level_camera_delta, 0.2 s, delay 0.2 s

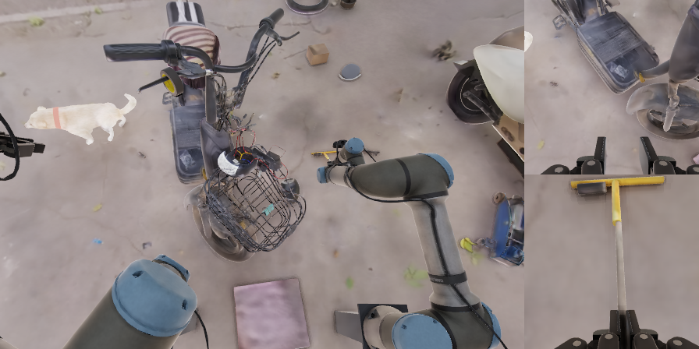R 405 1297 665, 0 99 16, 100 -1 5, 9. L -532 524 328, 18 89 42, 92 0 -39, 32. Camera 1467, 0 90 43, 100 0 0

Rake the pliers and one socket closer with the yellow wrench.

R501498475500500500491 L500500500500500500499
